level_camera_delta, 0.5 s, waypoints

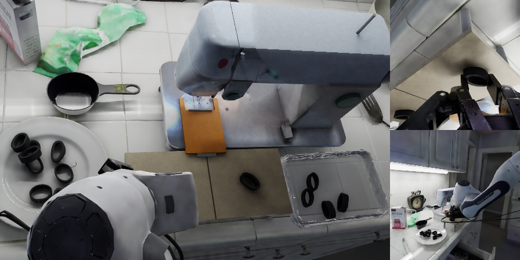R 83 617 200, 29 86 43, -82 -1 57, 31. Camera 709, 22 87 44, 97 -25 0

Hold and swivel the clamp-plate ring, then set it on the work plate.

R509499501501500499474
